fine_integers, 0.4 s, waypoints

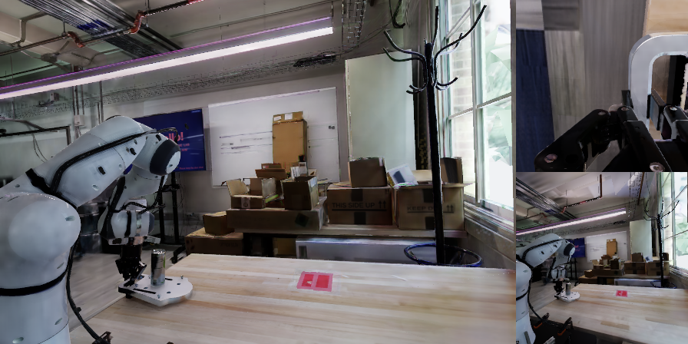R 537 309 41, -2 17 -99, 2 -99 -17, 21. Camera -313 -539 501, 95 31 -5, 30 -95 -7
53656,30857,4099,-29724,-316,314,2054

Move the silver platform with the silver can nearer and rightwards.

48826,16297,5582,-29938,-324,53,46
